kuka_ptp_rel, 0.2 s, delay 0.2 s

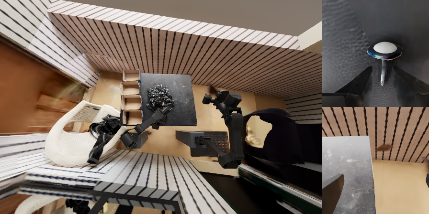R joints -1 69 74 -43 0 0, 353 -318 291, 78 -2 -63, -3 -100 0, 86. L joints -50 103 63 -52 0 55, 193 86 22, -2 2 -100, -97 25 3, 20. Camera 117 91 904, 23 -4 -97, 0 -100 4

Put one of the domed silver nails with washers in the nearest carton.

L: PTP_REL {A1 0.00, A2 0.09, A3 -0.17, A4 0.30, A5 0.01, A6 -0.34}
L: GRIP(0.0)
